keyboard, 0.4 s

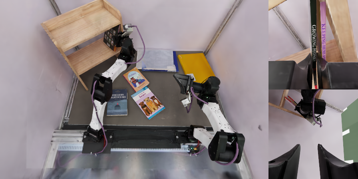R 220 631 429, -96 -1 27, -11 -89 -43, 31. L -147 614 744, -55 -15 82, 73 39 56, 5. Camera 938, -2 88 48, 100 2 0

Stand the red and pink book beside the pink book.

L> a4 r2 s4 z23
